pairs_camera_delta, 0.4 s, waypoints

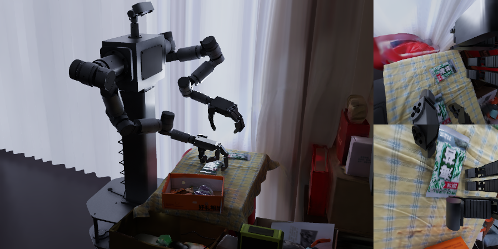R 121 196 2004, -1 93 37, -75 -25 61, 87, tips -60 -45 148, -85 -143 146, -62 -164 144, -6 -90 64. L 201 16 2097, -10 93 36, 99 13 -7, 96, tips -59 61 142, -81 168 130, -59 194 128, -11 105 32. Camera 897, 0 -94 -34

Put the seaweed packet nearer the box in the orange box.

R: position x=-2 y=+4 z=+3 rotation rx=+0.1 ry=+0.2 rz=-0.4 grip=-12 thumb thumb_x=+0 thumb_y=-6 thumb_z=-3 index index_x=+6 index_y=+9 index_z=-2 middle middle_x=+6 middle_y=+11 middle_z=-2 ring ring_x=+0 ring_y=+0 ring_z=+0 | L: position x=+0 y=+0 z=+0 grip=+2 thumb thumb_x=+0 thumb_y=+1 thumb_z=+0 index index_x=+0 index_y=+0 index_z=+0 middle middle_x=+0 middle_y=+0 middle_z=+0 ring ring_x=+0 ring_y=+0 ring_z=+0
